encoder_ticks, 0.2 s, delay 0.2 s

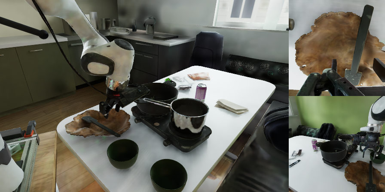R joints 14 3 1 -145 32 142 -132, 404 163 134, -14 29 -95, -87 -49 -2, 66. Camera 296 -521 567, 33 83 -45, 93 -37 0
2207,2088,2065,393,2408,3665,546,66

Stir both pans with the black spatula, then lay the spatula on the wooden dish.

2193,1979,2058,375,2339,3575,616,65
